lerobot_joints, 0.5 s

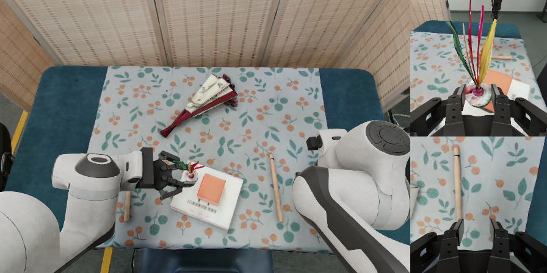R joints -3 -20 -3 -159 -2 139 -53, 368 -287 170, -1 0 -100, 7 -100 0, 38. L joints 2 -5 -5 -156 -83 121 102, 383 62 165, 11 -85 -51, -99 -13 0, 36. Camera 205 1 864, 40 2 -92, 2 -100 -1
{"right_j1.pos": -3.3, "right_j2.pos": -20.3, "right_j3.pos": -2.6, "right_j4.pos": -159.1, "right_j5.pos": -1.8, "right_j6.pos": 138.7, "right_j7.pos": -53.4, "right_grip.pos": 44, "left_j1.pos": 2.1, "left_j2.pos": -4.5, "left_j3.pos": -4.9, "left_j4.pos": -156.3, "left_j5.pos": -83.4, "left_j6.pos": 121.2, "left_j7.pos": 102.3, "left_grip.pos": 42}

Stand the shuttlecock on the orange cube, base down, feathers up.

{"right_j1.pos": -3.3, "right_j2.pos": -20.3, "right_j3.pos": -2.6, "right_j4.pos": -159.1, "right_j5.pos": -1.8, "right_j6.pos": 138.7, "right_j7.pos": -53.4, "right_grip.pos": 44, "left_j1.pos": 2.0, "left_j2.pos": -7.5, "left_j3.pos": -4.9, "left_j4.pos": -158.3, "left_j5.pos": -82.1, "left_j6.pos": 119.8, "left_j7.pos": 101.5, "left_grip.pos": 0}
